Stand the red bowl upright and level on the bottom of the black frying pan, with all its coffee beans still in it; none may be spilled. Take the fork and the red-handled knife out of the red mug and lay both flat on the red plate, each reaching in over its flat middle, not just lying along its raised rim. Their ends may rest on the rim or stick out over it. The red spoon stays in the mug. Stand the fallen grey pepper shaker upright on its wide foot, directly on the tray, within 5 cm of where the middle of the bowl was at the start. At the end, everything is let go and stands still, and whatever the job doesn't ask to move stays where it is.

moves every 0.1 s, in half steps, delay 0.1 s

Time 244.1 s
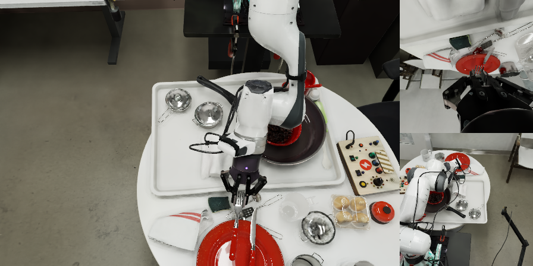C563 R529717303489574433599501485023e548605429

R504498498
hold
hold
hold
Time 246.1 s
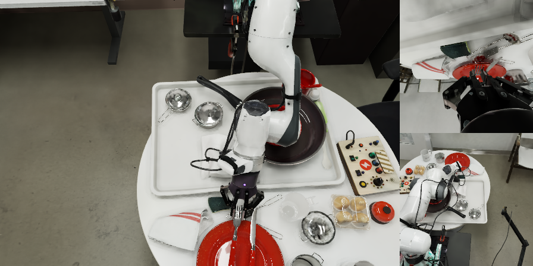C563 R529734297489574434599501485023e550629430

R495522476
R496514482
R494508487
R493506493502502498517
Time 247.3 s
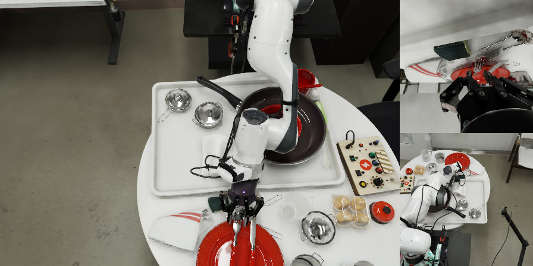C563 R529737293489574433599500485041e551640432

hold
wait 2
R499478510
R502458520
R508432533508496501509
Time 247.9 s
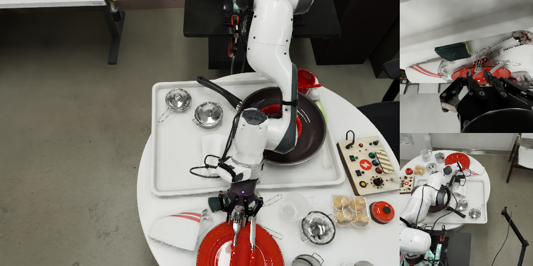C563 R528736294489573433599500484041e551637431

R515410544516492500509
R525382559528486499507
R531362575536480500500
R533394575534482500500
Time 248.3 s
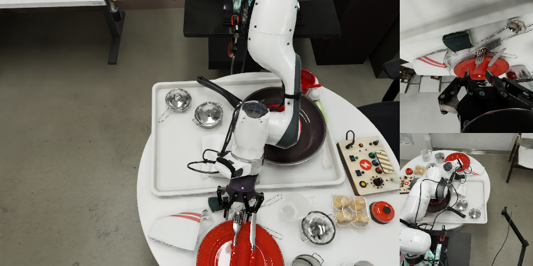C563 R527724295490577438599501485050e550621429

R533430571526484499500
R530470563518488500500
R527498553512490501500
R523506542508490501500
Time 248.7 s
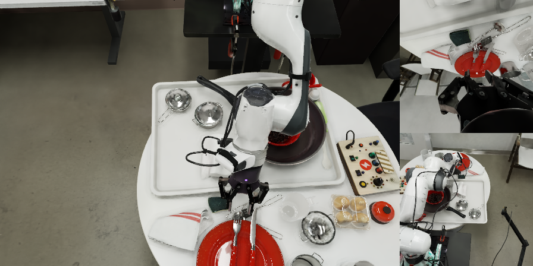C563 R528715300492583444599501488050e550604428

R522500532504490502500
R517496524504492502500
R509498521
R504508520
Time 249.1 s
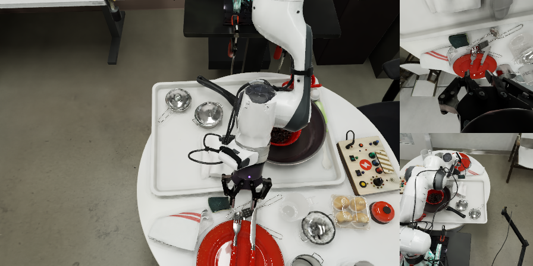C563 R531713302494584446600502492050e549601429

R502514516
R499514508
R498508500
R498504496
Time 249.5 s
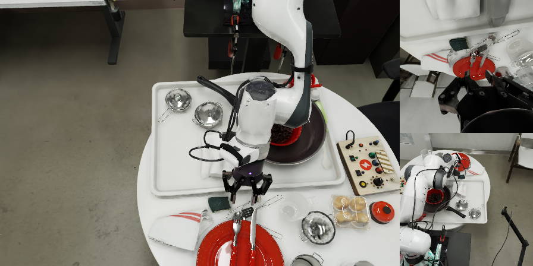C563 R531715305494585447600502492050e549599429

R499500492
R499500492
R499502494
R499502494
R499502494
R499502494
R499502494
R499502494
R499502494
R500504496
R500504496
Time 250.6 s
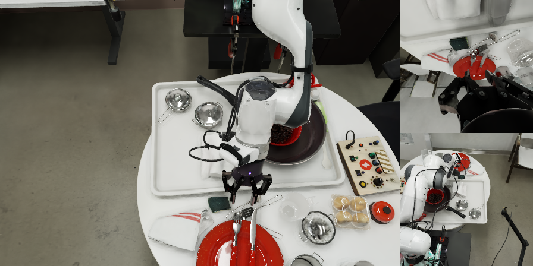C563 R531714304494584446600502492050e549599429

R500504498
hold
hold
hold
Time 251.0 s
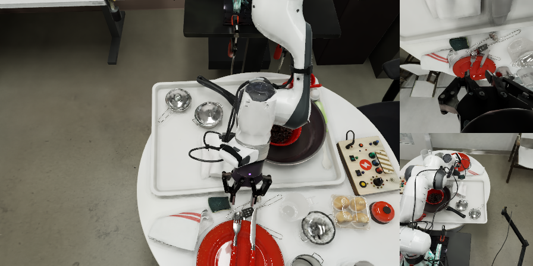C563 R531715304494584446600502492050e549600429

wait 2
R502502502e500498500
R511510507508496499500e500500500
R522520514516492498500e500500500
R533534524528486497500e500502500
R542540535536482496500e502502500
R546542545542478497500e502504500
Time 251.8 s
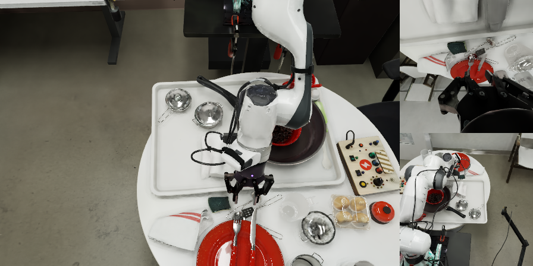C563 R534718306497588453600502496050e549600429

R545542555548474498500e502506500
R540538566550472500500e502506498
R535532574552472500500e502508498
R528524579553474502500e502510498
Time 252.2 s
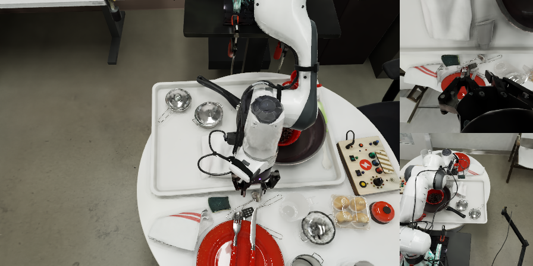C563 R541725316502598479600500509050e550600429

R520516580551476502500e502510498
R513508577547478502500e502510498
R508502570541480503500e500510498
R505498558532484502500e500508498
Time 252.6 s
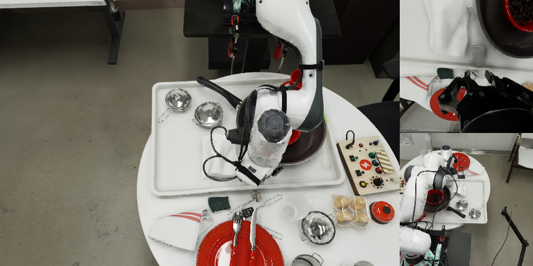C563 R544727326502600500598498518050e550601429

R503498540522488501500e500508498
R501498524514492498500e500506500
R500498516510494499500
R501498510506494499500
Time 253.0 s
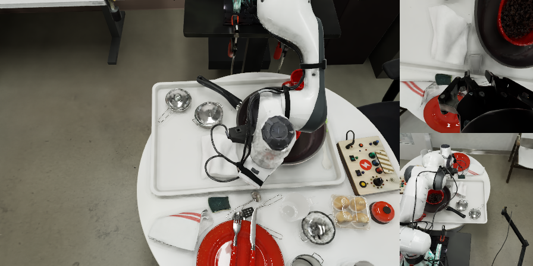C563 R544727332501599510598497521050e550601429

R501498510506496499500
R501498508506496499500
R501498508506496499500
R501498506
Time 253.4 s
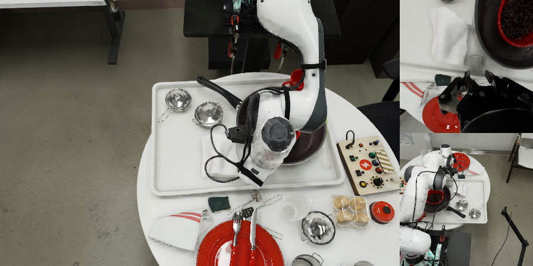C563 R544727332501599512597497522050e550602429

hold
hold
hold
hold
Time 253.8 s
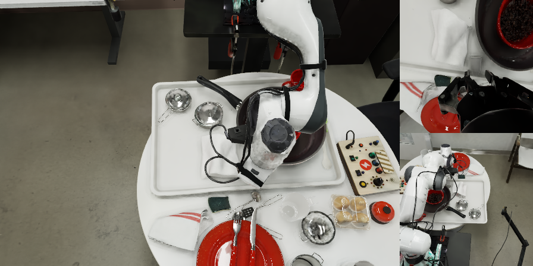C563 R544727333501599513597496523050e550603429

hold
R504534502500498500500e502524498
R507596507500492500500e503576494
R507626511500490500500e503600494
R505608505498492500500e503586496
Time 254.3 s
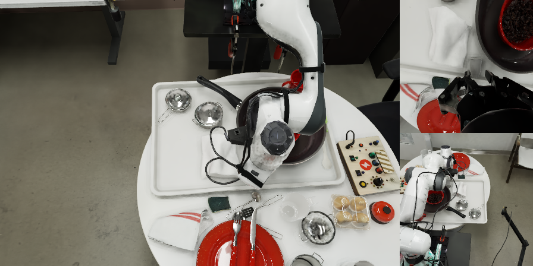C563 R545735335501599516596495526050e550607428

R501568492494496501500
R498526480492498501500
R495500476492498501500
R496494480492498503500
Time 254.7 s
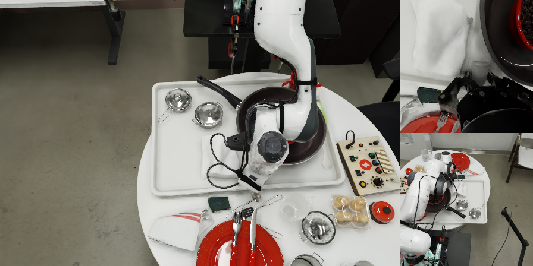C563 R545743336501599516596494527050e551615428

R496500486
R499502492
R500504496
hold
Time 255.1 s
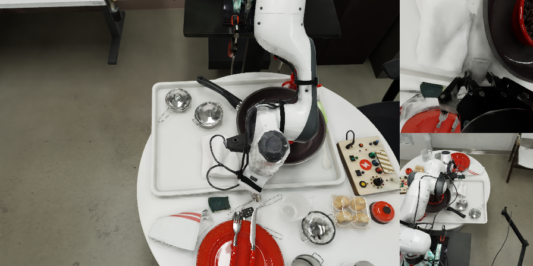C563 R545743334500599513596496528050e551615428

hold
hold
hold
R500498504
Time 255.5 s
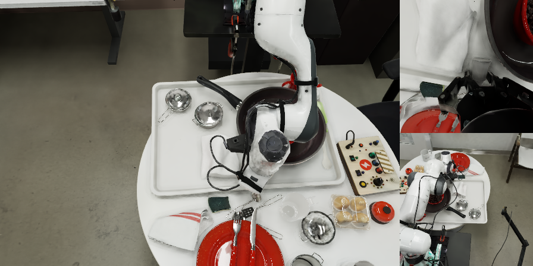C563 R545744334500599513596496529050e551615428

R500498504
R500498504
R500498504
R500498504
R500496502
R500496502
R500494502
R500494502
R500494502502500500460
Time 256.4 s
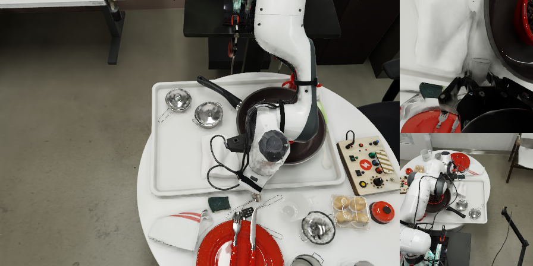C563 R545744334500599513596496528050e551615428

R500496502502500500460
R500496502502500500460
R500498502502500500460
R500498502502500500460
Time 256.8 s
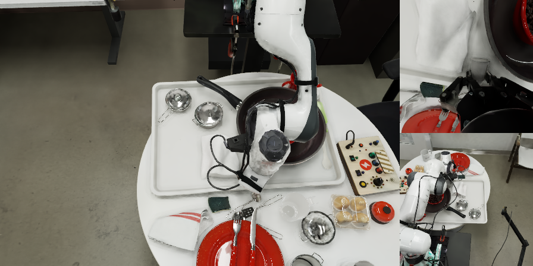C563 R545743334500599513596496528041e551615428

R500498504502500500460
R500498504
R500500504
R500500504
hold
R498492502
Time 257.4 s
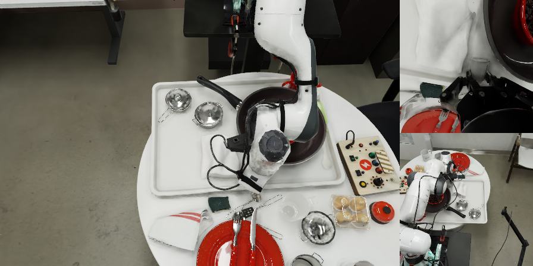C563 R545743335500599513596496528041e551615428

R496484502
R491472505
R487462508502502500490
R483456512
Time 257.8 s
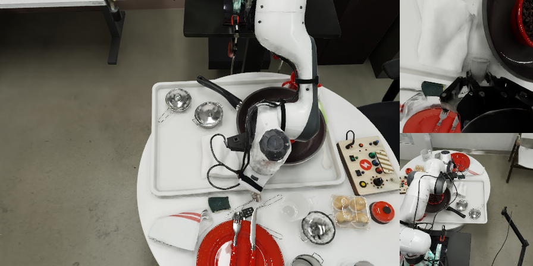C563 R545741334500599513596496528041e551612428

R480454515
R480446517
R482438516
R484428516
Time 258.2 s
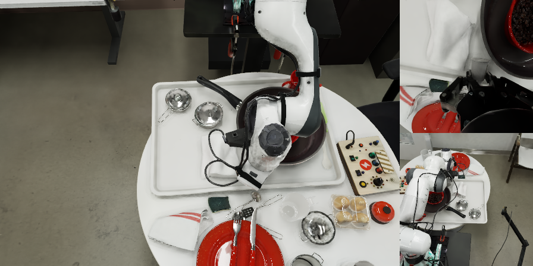C563 R543733335500599514596496527041e550605428

R486422516500502500490
R490442515
R494466515
R495488513
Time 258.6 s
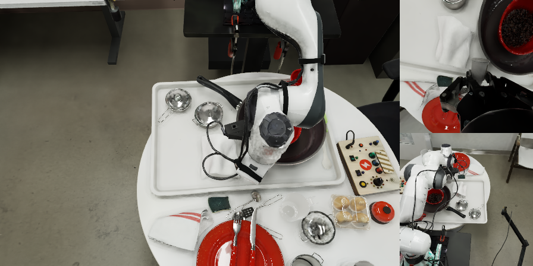C563 R542723336499599514596497527041e549597430

R495502509
R495506505
R494504499
R495500495
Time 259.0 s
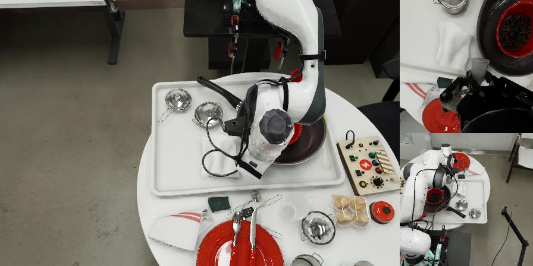C563 R541723338500599515596496526041e549595430

R499500492
R501500492
R503500492
R503500494
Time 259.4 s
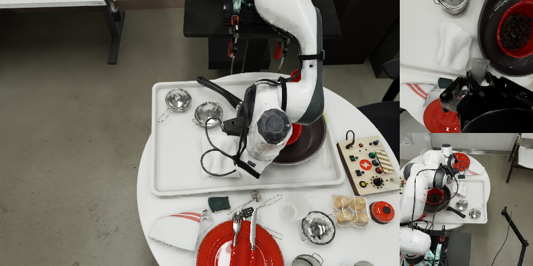C563 R541723338500599514596497526041e549595430

R503500496
hold
hold
hold
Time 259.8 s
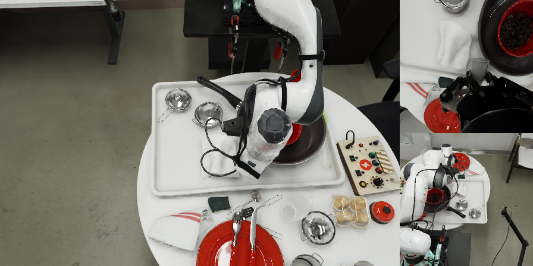C563 R541723337500599514596497526041e548595430

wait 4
R473496511500488500490
R447490525498476500490
R425486533498470500490
R408480543498464500490
R403478548500462502490
